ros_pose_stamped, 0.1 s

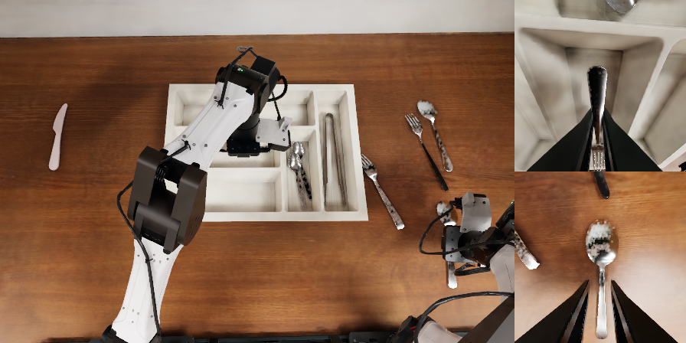R 211 -384 26, 33 -3 -94, -8 -100 0, 29. L 413 54 46, -3 6 -100, -100 -3 3, 13. Camera 30 35 886, 37 -2 -93, -2 -100 1
right_pose: {position: {x: 0.2115, y: -0.3840, z: 0.0258}, orientation: {x: 0.985, y: -0.042, z: 0.170, w: 0.008}}
right_gripper: {position: 0.0294}
left_pose: {position: {x: 0.4134, y: 0.0540, z: 0.0463}, orientation: {x: -0.718, y: 0.695, z: 0.033, w: 0.012}}
left_gripper: {position: 0.0130}

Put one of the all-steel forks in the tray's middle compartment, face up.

right_pose: {position: {x: 0.2122, y: -0.3825, z: 0.0099}, orientation: {x: 0.985, y: -0.047, z: 0.165, w: 0.005}}
right_gripper: {position: 0.0304}
left_pose: {position: {x: 0.4083, y: 0.0580, z: 0.0270}, orientation: {x: -0.719, y: 0.694, z: 0.025, w: 0.015}}
left_gripper: {position: 0.0000}
